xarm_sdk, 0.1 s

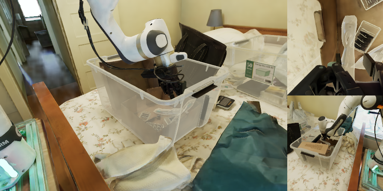R 646 -79 123, 11 -33 -94, -10 94 -34, 42. Camera 189 -557 538, 44 74 -51, 84 -54 -5
arm.set_servo_cartesian([645.9, -79.1, 123.1, -160.2, 3.9, -172.4])
arm.set_gripper_position(410)

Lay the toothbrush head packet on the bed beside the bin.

arm.set_servo_cartesian([646.8, -79.8, 119.4, -160.2, 4.0, -172.4])
arm.set_gripper_position(411)
